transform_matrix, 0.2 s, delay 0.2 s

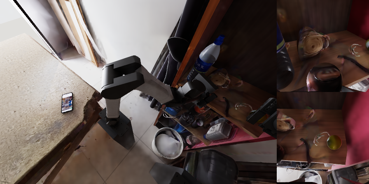R 336 -255 329, 74 -2 -67, -1 -100 2, 74. L 401 -48 232, 88 -40 -26, -41 -91 -1, 74. Camera -42 17 729, 40 35 -85, 66 -75 0
right matrix: 0.673 -0.006 0.739 0.336 0.010 -1.000 -0.017 -0.255 0.739 0.019 -0.673 0.329; gripper: 0.074
left matrix: 0.232 -0.413 0.881 0.401 -0.112 -0.911 -0.397 -0.048 0.966 -0.007 -0.257 0.232; gripper: 0.074

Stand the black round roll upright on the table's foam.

right matrix: 0.674 -0.006 0.739 0.336 0.010 -1.000 -0.017 -0.255 0.739 0.019 -0.673 0.329
left matrix: 0.236 -0.428 0.873 0.400 -0.117 -0.904 -0.412 -0.050 0.965 -0.005 -0.263 0.229
